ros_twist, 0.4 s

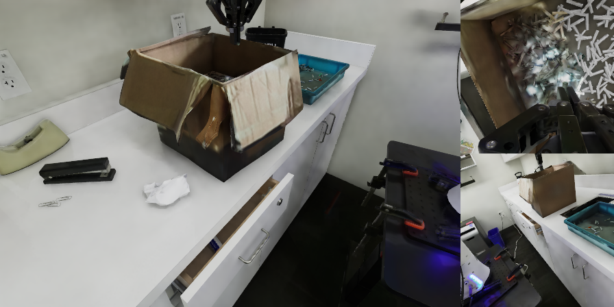R 659 86 288, -1 0 -100, 54 84 -1, 5. Camera 398 623 439, 35 -68 -64, -89 -45 -1

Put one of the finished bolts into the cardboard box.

twist: {linear: {x: -0.013, y: -0.043, z: 0.022}, angular: {x: 0.00, y: 0.00, z: 0.03}}
gripper: {position: 0.020}
